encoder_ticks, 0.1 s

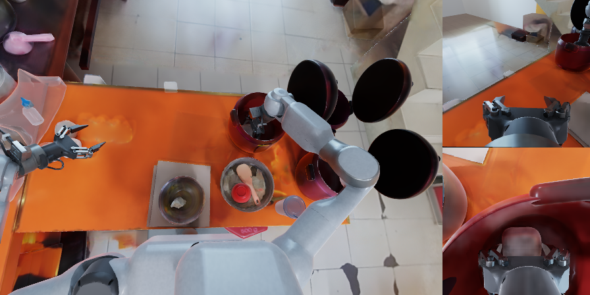R joints 47 47 -104 78 32 -7 -64, 532 -259 66, -4 12 -99, 96 29 -1, 88. L joints 130 -17 -108 -114 -59 35 46, 421 348 283, 61 -55 -57, -68 -73 -1, 88. Camera 154 25 1076, 28 -14 -95, -1 -99 15
2587,2581,868,2936,2416,1971,1314,88,3529,1852,824,755,1376,2442,2570,88

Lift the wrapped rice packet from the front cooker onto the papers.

2585,2585,867,2932,2414,1970,1313,74,3529,1852,824,755,1376,2442,2570,89
